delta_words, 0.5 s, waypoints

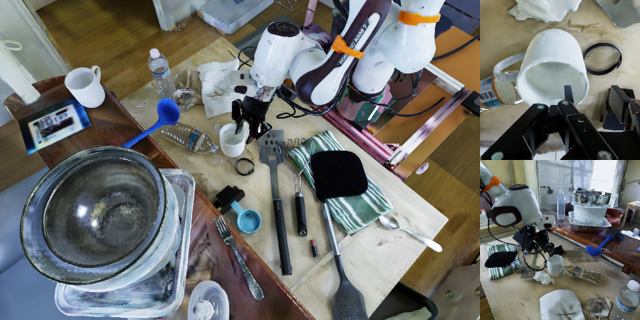R 10 794 481, -26 94 -23, 69 1 -72, 44. Camera 917, 0 89 45, 100 0 0

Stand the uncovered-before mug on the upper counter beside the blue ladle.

R left 12 down 48 near 9 ccw 1 close 9
